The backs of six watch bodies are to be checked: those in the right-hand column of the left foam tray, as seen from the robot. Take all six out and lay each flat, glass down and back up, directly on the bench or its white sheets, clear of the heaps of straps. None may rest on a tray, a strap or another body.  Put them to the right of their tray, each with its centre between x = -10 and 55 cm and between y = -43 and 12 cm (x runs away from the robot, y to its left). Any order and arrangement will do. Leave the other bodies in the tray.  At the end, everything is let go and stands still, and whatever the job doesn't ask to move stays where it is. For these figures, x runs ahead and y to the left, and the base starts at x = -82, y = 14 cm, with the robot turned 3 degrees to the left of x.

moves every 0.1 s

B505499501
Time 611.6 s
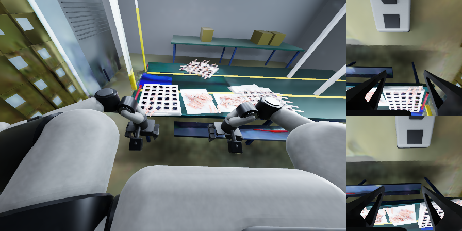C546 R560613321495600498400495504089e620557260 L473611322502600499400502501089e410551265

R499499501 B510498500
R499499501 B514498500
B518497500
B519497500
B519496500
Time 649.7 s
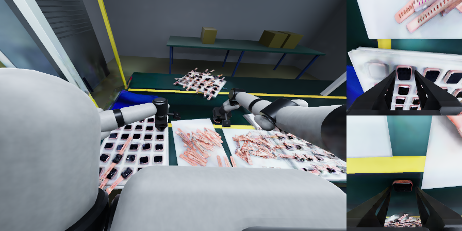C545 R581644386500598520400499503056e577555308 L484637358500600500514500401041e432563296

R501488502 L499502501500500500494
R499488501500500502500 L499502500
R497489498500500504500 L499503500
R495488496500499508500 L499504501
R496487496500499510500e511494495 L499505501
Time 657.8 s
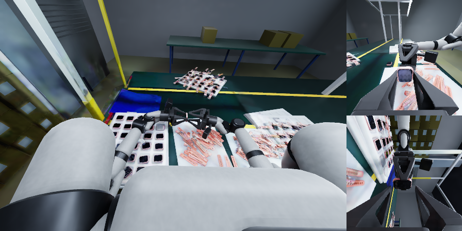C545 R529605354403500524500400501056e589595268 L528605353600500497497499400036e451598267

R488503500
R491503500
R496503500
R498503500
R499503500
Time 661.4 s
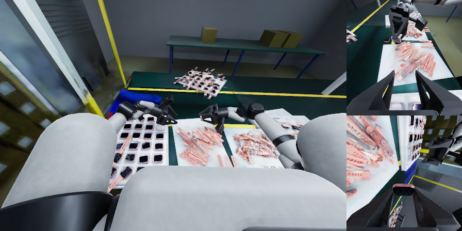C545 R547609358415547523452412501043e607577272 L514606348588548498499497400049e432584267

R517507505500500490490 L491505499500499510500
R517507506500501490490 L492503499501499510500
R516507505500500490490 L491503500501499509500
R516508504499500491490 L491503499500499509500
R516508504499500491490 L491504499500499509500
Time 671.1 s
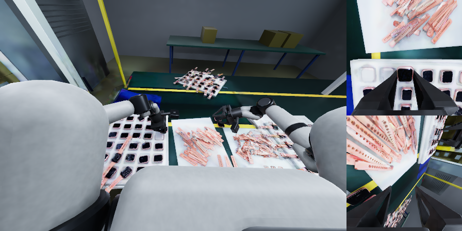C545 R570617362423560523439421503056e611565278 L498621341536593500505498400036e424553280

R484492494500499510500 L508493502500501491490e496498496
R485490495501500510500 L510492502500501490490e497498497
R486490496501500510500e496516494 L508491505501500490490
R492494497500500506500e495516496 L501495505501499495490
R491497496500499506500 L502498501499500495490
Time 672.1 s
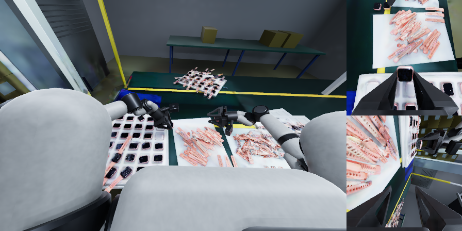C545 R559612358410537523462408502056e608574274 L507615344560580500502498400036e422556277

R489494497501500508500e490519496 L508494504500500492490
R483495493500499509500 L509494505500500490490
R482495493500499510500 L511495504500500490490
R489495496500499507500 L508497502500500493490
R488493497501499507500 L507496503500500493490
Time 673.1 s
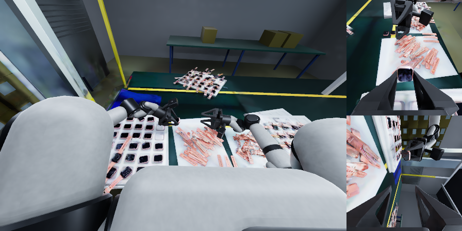C545 R547608355404512524488401502056e600586270 L516610348581559500501499400036e424565275

R485493495501499507500e486515496 L510495503499501489490
R486496496500500507500e485515496 L510495502499501490490
R487497497500500505500 L509495502500501490490
R489496498 L508495502500501490490
R490496499501500502500 L507496502500501491490
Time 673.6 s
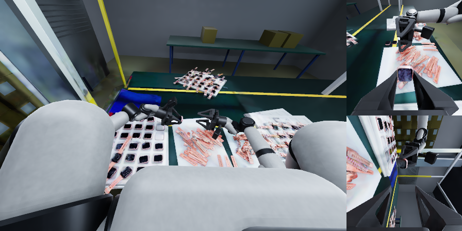C545 R541606354403502524498400501056e595591269 L520609350590543500500499400036e427572275

R490497499 L507496502500501492490
R491499498500499502500 L507495502500501493490
R494498498e491507499 L505496501500501495490
R495498499e492507499 L504496501500501494490
R495499500 L504495502500501493490
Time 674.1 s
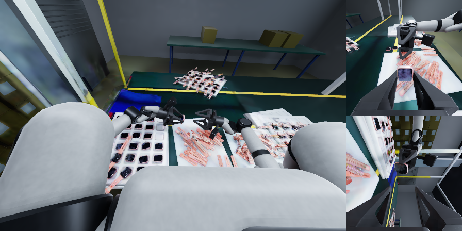C545 R537605353403501524500400501056e592593269 L523608351594533499499499400036e430576274

R495499500 L505496502500501492490
R495498499 L505496501500501492490
R494499499 L505496501500501493490
R495499499 L504497501500501494490
R495499500 L504496502500501492490
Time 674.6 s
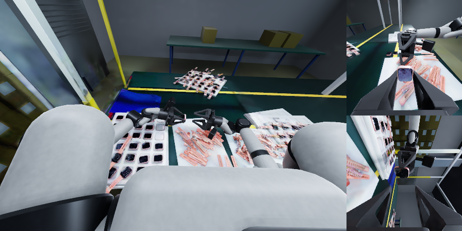C545 R536605353403500524500400501056e592594268 L525607351598522498499500400036e433580274

R494499500 L504496502500501491490
R493498500 L505496501500501490490
R493498499 L505495501500501489490
R495499499 L503496501500501493490
R495499499 L503497501500501493490
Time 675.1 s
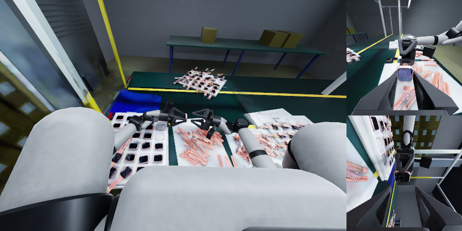C545 R534605353403500523500400501056e591594268 L527606352600507498498499400036e438585273

R495499500 L504495502501501491490
R496499500 L503497501501501493490
R497498500 L501498500
R498498500 L499497501
R499498499 L499497501
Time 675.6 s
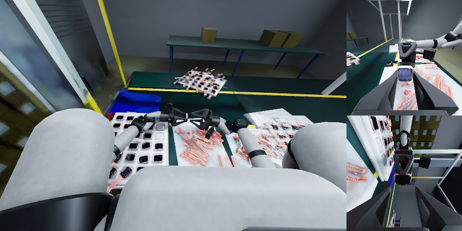C545 R533605353403500523500400501056e591594268 L528606352600501497497500400036e441588273

R499498499 L499497501
L499496501
L499498501
L500499500
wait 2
R494502500
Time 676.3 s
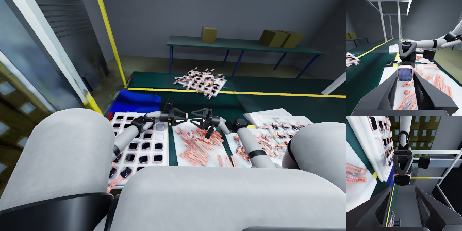C545 R532605353403500523500400501056e591594268 L528606352600500497497500400036e441588273

R488504499
R490504498
R491504499
R490504500
R489503500
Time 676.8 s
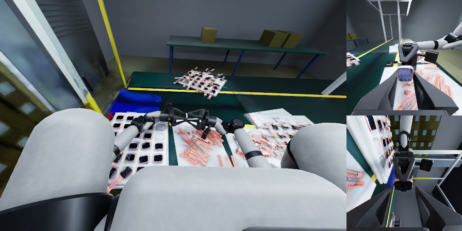C545 R527605353403500523501400501056e589596268 L528605352600500497497500400036e441588273

R490502499
R495502500
R497502499
R499502500
R499502500
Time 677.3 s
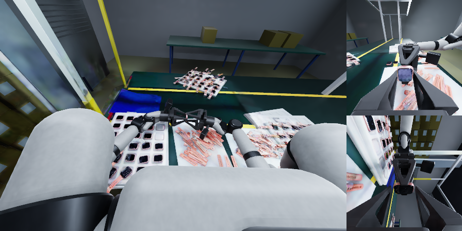C545 R526606353403500523500400501056e588596268 L528605352600500497497500400036e441588273

R499502500501500500477
R499502500501500500477
R500500500500500500487
R501502500500500499491
R501501500500500500491
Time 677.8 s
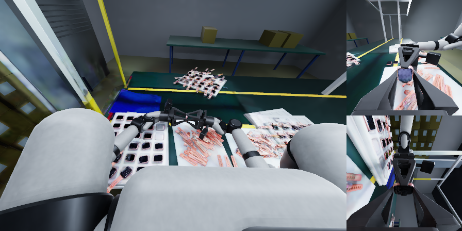C545 R525606353403500523500400500043e587596268 L528605352600500497497500400036e441588273

R500501500500500500491
L500501500499500500515
L500501500500500500515
L499501500500500500512
L499502500
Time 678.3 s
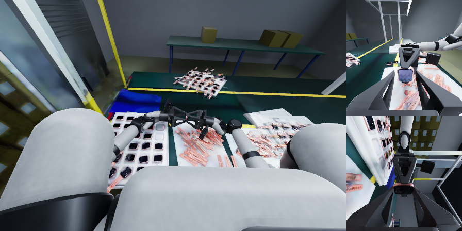C545 R525606353403500523500400500043e587596268 L528605352600500497497500400049e441588273

R504501500 L495502500
R508501500 L491501500
R512501504500501496490 L488501497499500505500
R515502507500501492490 L486503494499499509500
R512501506500500493490 L491502495499499507500
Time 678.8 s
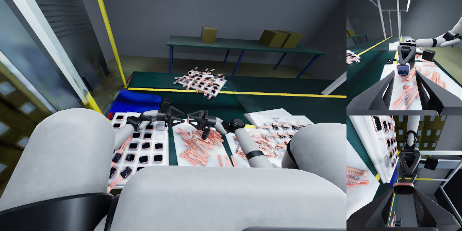C545 R529607353403506523494400501043e590594268 L524605351600506497497500400049e436585272

R512499508501500491490 L491503495499499509500
R512501509500500488490 L490505494499499513500
R513502508500500487490 L489503494500499514500
R512502509500500488490e520480508 L489504494499499514500
R512504508500500488490e519480509 L489506492499499514500
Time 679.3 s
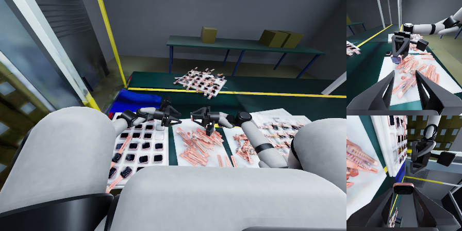C545 R534609357406525523474403501043e597588271 L520605349597525498499498400049e429577271

R514503510500500488490 L489505492499499514500
R511501509500501491490 L492504495499499509500
R509502508500501492490 L492504495500499509500
R511505508499500491490 L490505493499499511500
R512507509499500489490 L490503491499499512500
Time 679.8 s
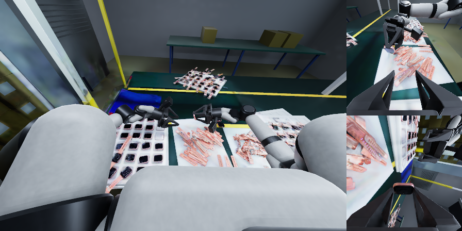C545 R538610360411539523460408501043e601582274 L516606345592540499500497400049e423569270

R512504510500500490490 L490503494500499511500
R511504509500500490490 L491505493500499510500
R512508509499500489490 L490505493499499511500
R513509509499500489490 L490504492499499511500
R513507509500500490490e505484509 L490503493500499511500
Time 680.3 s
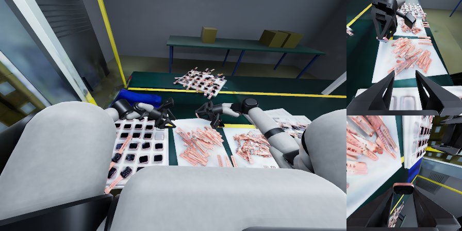C545 R544612365419554523445417501043e603576279 L512606342584555499502496400050e419562270

R512507509500500490490e505484509 L490504493500499511500
R514506511500501490490 L490504493500499511500
R514505512500501490490 L490503493500499511500
R513508510500501489490 L490503493500499511500
R508506507500501493490 L493503496500499507500e497483503
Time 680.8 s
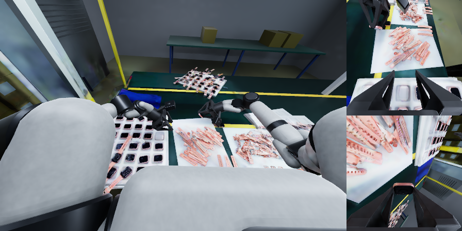C545 R550615369430568523431428502043e604570283 L508608338573569500503496400050e417555270

R506505507500500494490 L493503496500499507500e498482503
R509508508499500492490 L490502496500499509500
R510508509499500490490 L487502496500498511500
R509507510500500490490 L490502493501499511500
R505504506500500494490 L494503495500500507500
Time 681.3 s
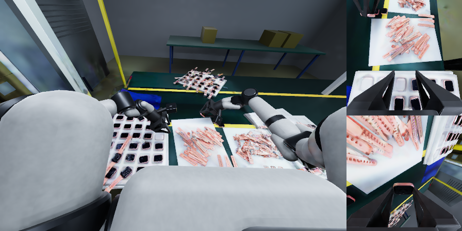C545 R555618373441577523421439502043e602567287 L504609335561579500505496400050e417547272

R505505505499500493490e499489507 L493503496500499507500e501485503
R508508506499500491490e497487509 L491503494500499510500e501482505
R512507511500500489490 L488502496501498512500
R513506513501501490490 L488501499501498511500
R508507510500500490490 L492502494500499510500
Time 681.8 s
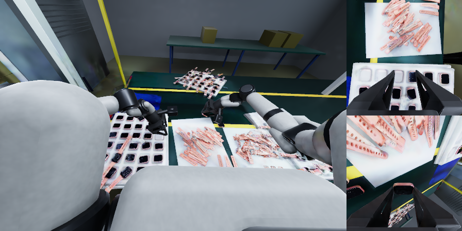C545 R560622377454586523412452503043e600562291 L500610332547588501507497400050e417541273

R506510508499500489490 L492504491499500511500e504487506
R508510509500500489490 L494502492500500511500e506484508
R506506508500500491490 L493499498502499510500
R506507507500500490490e492490509 L490501501502498511500
R508510507499500488490 L491504496501499512500
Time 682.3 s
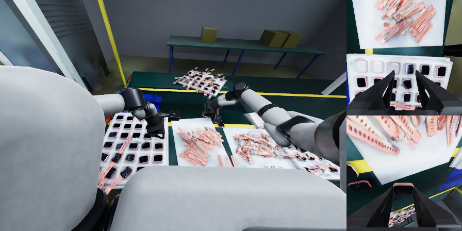C545 R563627379471593521405470503043e596560295 L496612328530595501509498400050e420537277

R509509510500500487490 L493505492499499512500
R506505508500500492490 L497501496500500508500e508490510
R503506506500500491490 L498502495500500509500e511489513
R505511505500500488490 L493504499501499513500
R505511505500500487490 L493505498501499513500
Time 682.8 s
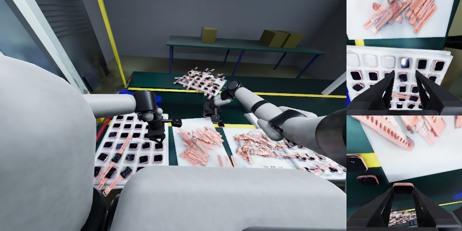C545 R567631382488597521401487503043e591558299 L493613324513599499510498401050e424534282

R502510505500500490490 L496506498501500510500
R503509505500500492490 L496508498500499508500
R502510503500500493490 L497509500500499507500e511497512
R500509501500500496490 L498509501501500504500e508496508
R500508501 L499507503
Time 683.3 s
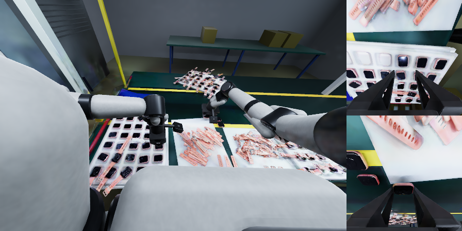C545 R568635384501598521400500502043e587558301 L492618322500600499511499401050e429534287

R501509500 L500507503
R500508500 L500507502
R498506500 L501508502
R498506500 L500509501e504499503
R499506500 L500509500e504497503
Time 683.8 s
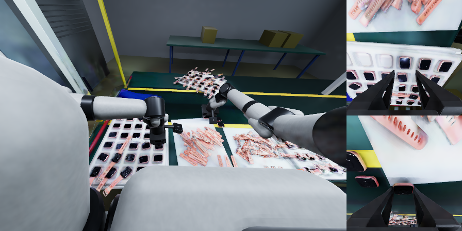C545 R568637384501598521400501502043e585558302 L491621322500600499511499401050e430534287

R499507500 L500506501
R499506499 L501504503
R499505499 L501506502
R499505500 L501507501
R499505500 L501508501
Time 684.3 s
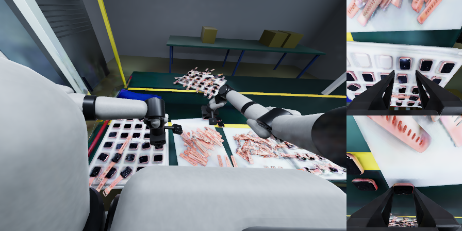C545 R568639384501598521400501502043e585559302 L491622323500600500511500401050e430534288

R499505500 L501508500
R499503500 L501507500e503499503
R499503500 L501506500e504498503
R499503500 L500505501
R499504500 L501504503
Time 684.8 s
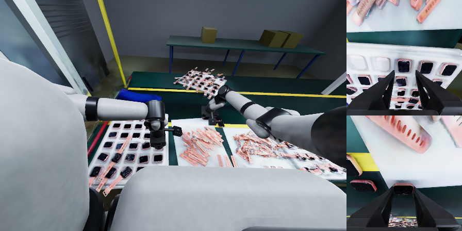C545 R568640384501598521400501501043e584559302 L491625322500600499511499401050e431534289

R500504500 L501503502
R500504500 L501502502
R501504499 L500502502
R501504499 L500502501
R501503499 L500503501
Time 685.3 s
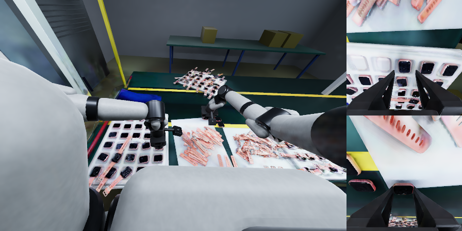C545 R568640385501598521400501502043e584559302 L491625322500600500511500401050e431534289

R501503499 L500502501
R501503498
R501503498
R500503499
R499503499
R501503498
R501503498
R501502499
R500502499
R500503498
R501501498 L501506500
R500498499 L501511499500499500500
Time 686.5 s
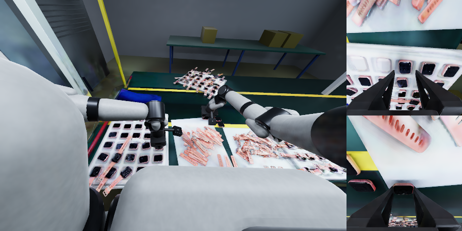C545 R568640385501598521400500502043e584559303 L492625323500600500511500401050e431535289

R498499499500500501515 L501512499
R499499500500500500515 L500510498499498500500
R501500499500500500512 L499507500
R503499500 L499507501
R503496500 L499505500500500501489
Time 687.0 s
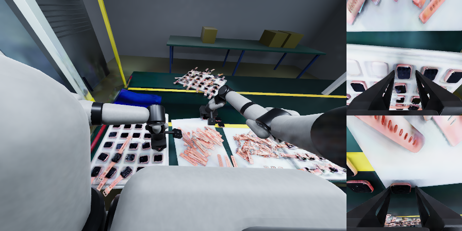C545 R567640385499598521400498503056e584559302 L492630322501600499513499401047e432539289

R503494500 L499503500500500501489
R502489500 L499502501500500501494
R500483502 L499503501
R498484504 L498503501
R497484503501499502500 L499504500e502497502
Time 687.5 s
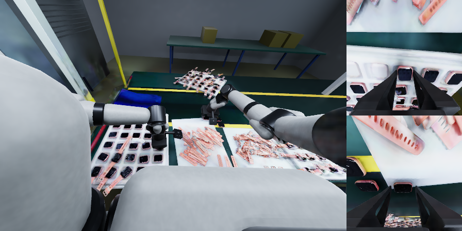C545 R568638383499598519400498504056e587559301 L492631322500600499513499401038e432539290

R496481503501499504500 L498505501e502497502
R496479502502499508500 L499503501
R496479501502499511500 L500502502
R495480499502499515500 L499502501501500500487
R494484496501499518500 L499502501501500500487
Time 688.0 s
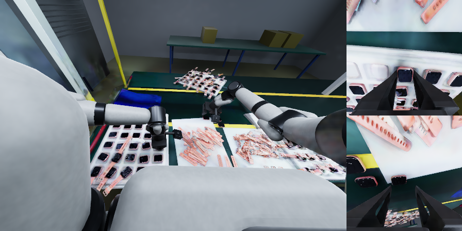C545 R566630382481596521402480504056e592558298 L492632323500600500513500401036e433539290

R493485495501499519500 L499501500500500500489
R493484495501499518500 L499500500500500500490
R491483494502499519500 L499495500500500500490
R490483494502499519500 L500490500
R492486493501499517500 L500486501500500497490
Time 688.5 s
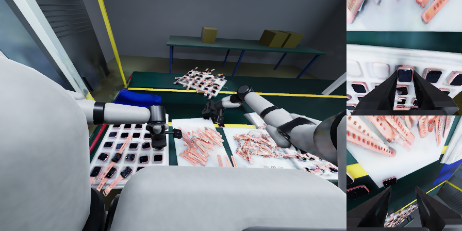C545 R563626378452585522413450504056e598561294 L492630323501600501512500401036e432538290

R491486492501499516500 L502484501500501493490
R491486494502499513500e509498494 L501488501500500493490
R491486494502499511500e510497493 L502488504501500491490
R492486494501500511500 L506487505501501488490
R490483494502499513500 L505487505500501487490
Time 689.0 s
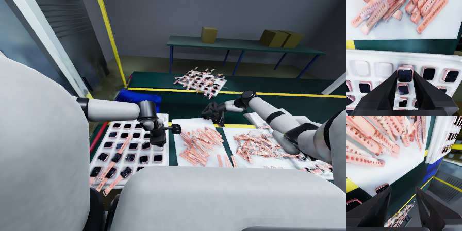C545 R560623373436574521425434504056e601562290 L494626324516599501510499401036e428533285

R490484494502499513500 L505488506500500488490
R491487491502500512500 L507489506500500489490
R490486492502500512500 L508490505500501488490
R493488495502499508500 L506493502500501491490
R492488495502499508500 L504495503499500492490
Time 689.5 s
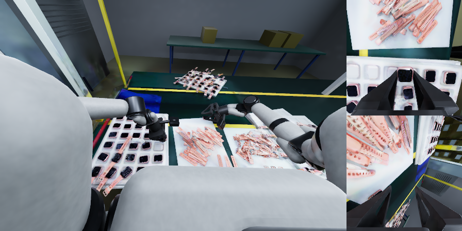C545 R556619368423560522440420504056e604566285 L498620328536593502509499400036e423530280

R489484494502499510500 L508494505499500490490
R489485492502500512500 L509492507500501489490
R492488493502500509500e501516490 L504496506500500492490
R492489493502499509500e499518490 L505496505499500492490
R489490491501499510500 L507495507499500490490
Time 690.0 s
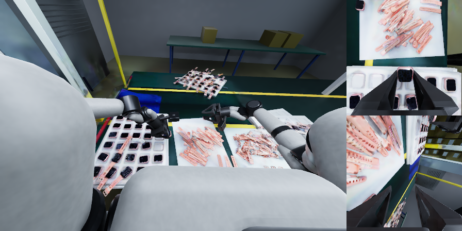C545 R553615365415546525453412503056e606571280 L504616331552585501506498400036e422531278

R483489488501498512500 L507494509500500490490
R487488490501498510500 L505496507500500491490
R490486493502499509500 L507496506500500491490
R490485493502500510500e494519489 L507496507499500490490
R489486492502500511500e491523488 L508496508499501490490
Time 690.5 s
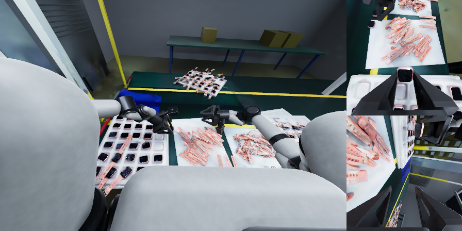C545 R549611360408531525468405502056e605577275 L508613336566575502505498400036e421534278

R487492490501499510500 L507497507500501491490
R484492489501498511500 L509497507500501490490
R487487491502499511500 L511496507500501489490
R487485492503499512500 L511496508500501489490
R489487493502499510500e486519493 L510497505499501491490
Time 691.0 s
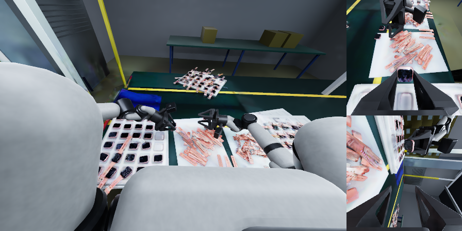C545 R544610355404516524484401502056e602584271 L512611340577563502504498400036e421539278

R488489494502499508500e484520493 L510496506499501490490
R485490492502499508500 L511496508500501489490
R484489492502499508500 L510497508500501489490
R489490494502499506500 L509498504499501491490
R490489497502499505500 L508497504500501491490
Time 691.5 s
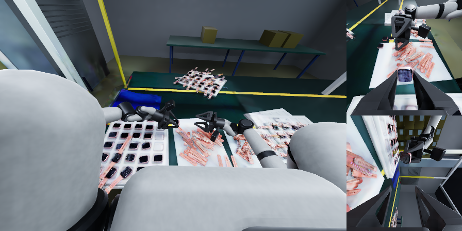C545 R539608351403506524495400502056e597591266 L516609343588548500502498400036e423546280

R489489499502499504500e488510498 L508497505500501490490
R488490499502499504500e487511498 L508498506500501491490
R488491497502499503500 L508499504500501492490
R491491498502499502500 L507497503500501493490
R492492499 L506498503500501493490
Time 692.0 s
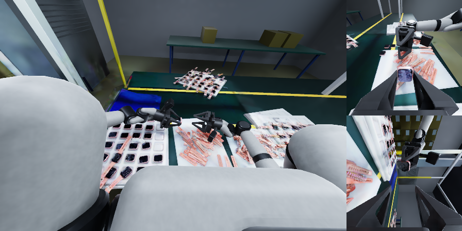C545 R535607350403501524499400502056e593594265 L519607346594535500500499400036e424552281

R492493501 L505498504500501492490
R492493501 L505498503499501492490
R493493501e493504501 L505499502499501493490
R493493501e493505501 L506498503500501493490
R493492501 L505498503500501494490
